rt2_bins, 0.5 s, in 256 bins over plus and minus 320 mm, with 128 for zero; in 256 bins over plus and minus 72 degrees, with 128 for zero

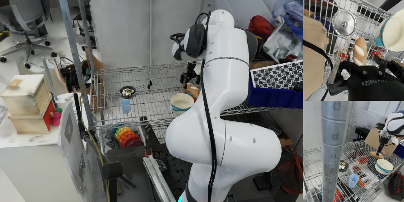R 719 -142 55, -2 1 -100, -42 91 2, 88. Camera -336 197 858, 76 -8 -64, -10 -99 0

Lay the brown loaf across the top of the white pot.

0 128 128 122 128 128 128 115
